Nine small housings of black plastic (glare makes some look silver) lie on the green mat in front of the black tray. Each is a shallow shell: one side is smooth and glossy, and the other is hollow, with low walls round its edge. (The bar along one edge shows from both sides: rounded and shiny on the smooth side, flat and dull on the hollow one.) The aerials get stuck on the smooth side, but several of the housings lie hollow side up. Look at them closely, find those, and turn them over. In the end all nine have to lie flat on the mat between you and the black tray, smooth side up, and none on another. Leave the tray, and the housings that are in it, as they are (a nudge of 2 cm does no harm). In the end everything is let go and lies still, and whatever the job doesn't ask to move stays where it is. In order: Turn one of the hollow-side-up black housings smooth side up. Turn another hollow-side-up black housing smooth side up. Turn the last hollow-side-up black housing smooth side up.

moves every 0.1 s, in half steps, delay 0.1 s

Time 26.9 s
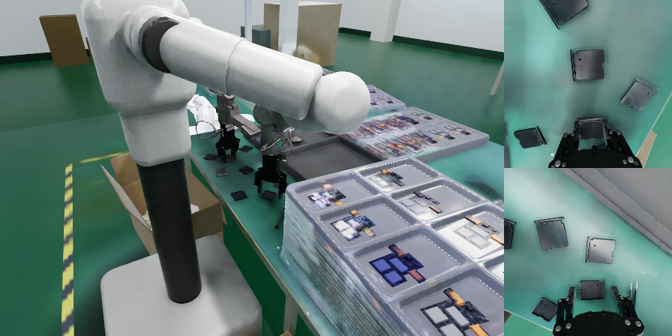C531 R511633433500600500589500454058e526537361 L477634487501600501426501433035e444536551

R496504500500500500472
R498502501500500500481
R498502501500500500492
R497502499500500500492
R497502499500500500492
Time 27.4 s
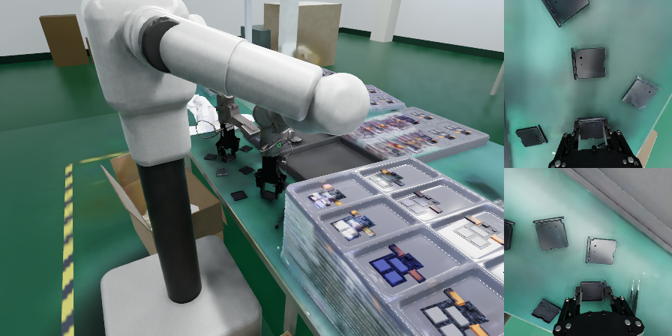C531 R511634433500600500589500454039e525537360 L477634488501600501425501433035e446533551

R498492501507502505490 L499500498498500501518
R496482502515504513490 L499500498498500501518
R497456508528508520490 L503492501500500500514e518464496
R497432517538510528490 L503484501e523450493
R498410528545514532490 L506476504489506487500
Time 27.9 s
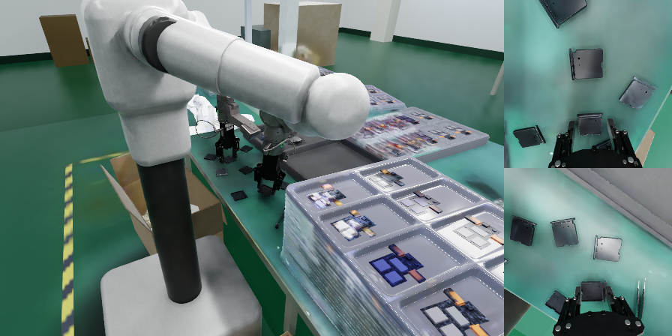C531 R508628435487598515586519453039e522534352 L477633487500600500426500433052e445530552

R499398534545516532490 L505476502475508477500
R493394544545514532490 L496460502463510469500e378460560
R491396549544512530490 L498444501455512464500e349454555
R486400554543512528490 L503426505455512462500
R485402556541514529490 L505418506455510462500
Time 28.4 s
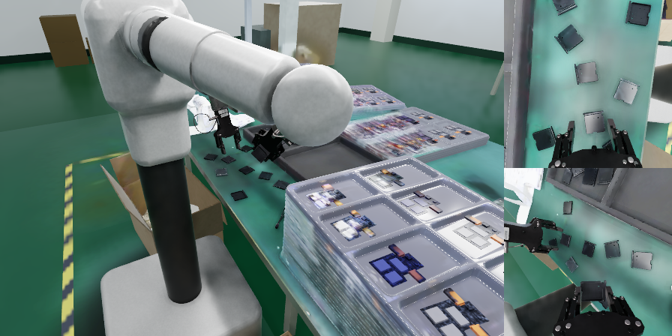C531 R503600448462572558567565463039e512528337 L480620486528590466418503442052e419521560

R477408562543512532490 L512408505456510461500
R475412566545512532490 L515406504456510461500e351520482
R472430565543512532490 L521404498456512459500e391524478
R468442567541510533490 L524408499455510462500
R468466558535508530490 L525416492455512462500
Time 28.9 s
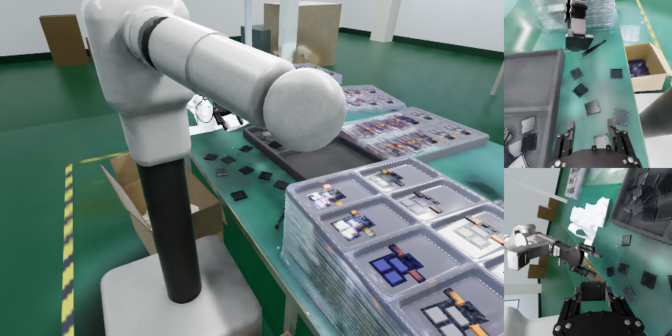C531 R497579466454530584540591489039e511530336 L484594483548552430414512450052e390521560

R472484547529506523490e510548524 L526422485456512461500
R477496531520504519490e505544520 L522442476460514464500
R485500523514504515490 L521456470461514466500
R493502512508502507490 L517476467466512472500e576540509
R497502504 L515488468473510477500e570548501
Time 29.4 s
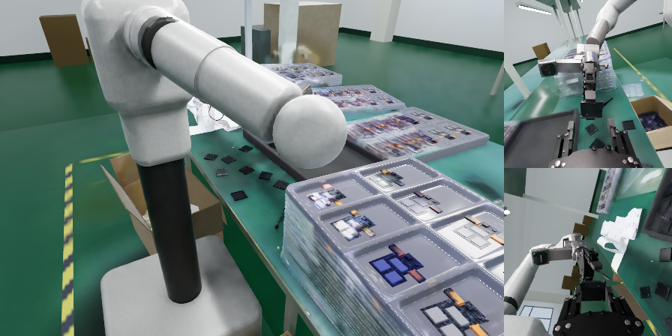C531 R492576474455509589527596504039e513538341 L491577477549505413415523453052e399525562

L511496472481508485500
L507504479488506488500
L503504487493504495475
L499506494498502501475
L499504498502502499484
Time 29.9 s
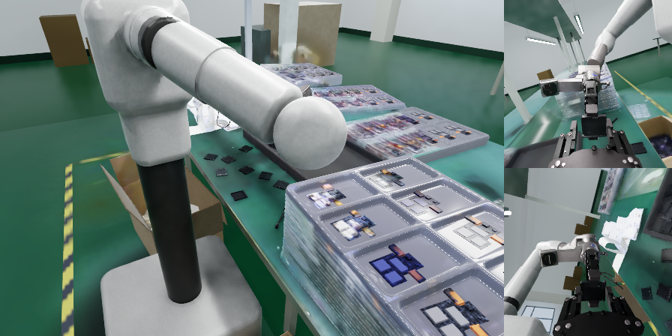C531 R493577474455508589527596504039e513538341 L493576472545491411415525454035e409532562

L503502501502500499493
L503502501500500500493
L501500502500500500493
L501500502e493506499
hold
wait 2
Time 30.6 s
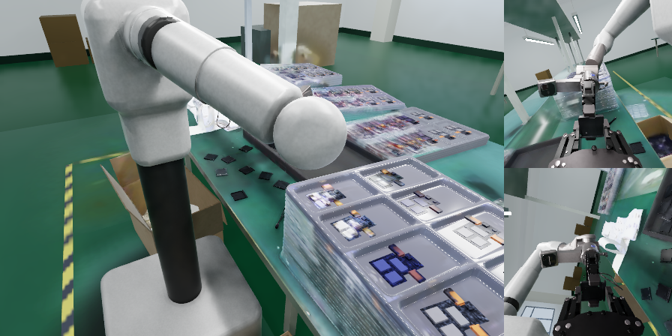C531 R493577474455508589527596504039e513538341 L493576472545491411415526454035e409532562

hold
R497498499500500500521
R497498499500500500521
R505500491496494493515 L497502508506498504490
R514504482493492486500 L493506512511498508490
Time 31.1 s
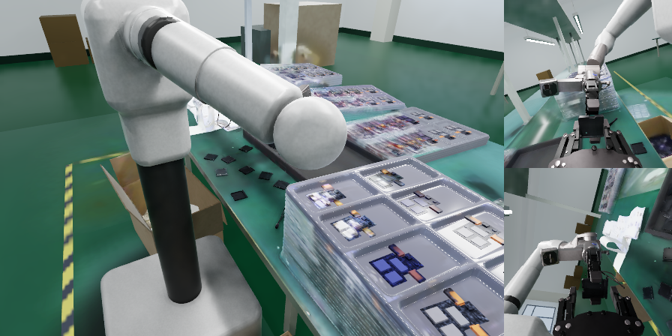C531 R491577473452510587527596504058e513537341 L493577473546493412415525454035e407531562

R523508469487486473500 L487506520516496514490
R523514455482478464500 L484512526523494520490
R523524446481474456500 L486520531528492526490
R520536441481470452500 L489526532532490529490
R510548439478468451500 L492536529535490530490
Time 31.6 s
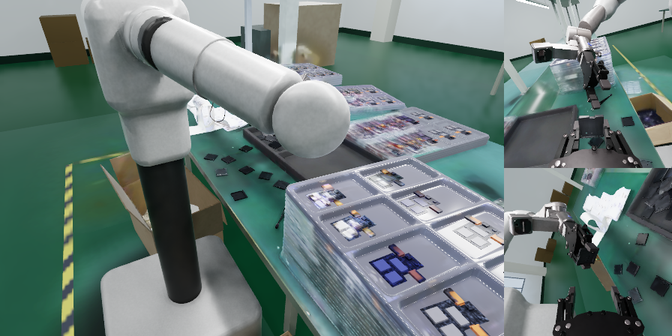C531 R493583462443537573553585498058e513533339 L491582479550519416414519453035e396525562

R503556443479470452500 L494542525537490529490
R495568445479468452500 L500550518537490529504
R488576444477468453500 L503554514535490530500
R482578449478466455500 L506560508535492530490
R479580452478466455500 L509564505536492532490
